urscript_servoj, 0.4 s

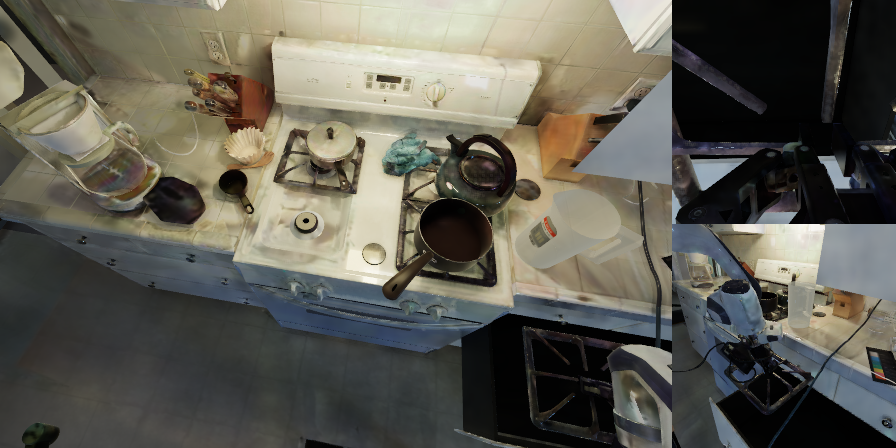R joints -21 25 -21 -124 50 154 -82, 446 -401 -55, 29 0 -96, 2 100 1, 21. Camera 331 209 804, 46 8 -89, 17 -99 0
servoj([-0.3707, 0.4378, -0.3716, -2.1666, 0.8809, 2.6919, -1.4334])
rq_move(195)

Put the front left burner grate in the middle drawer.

servoj([-0.4594, 0.5972, -0.2596, -2.0735, 1.0295, 2.7511, -1.5819])
rq_move(77)
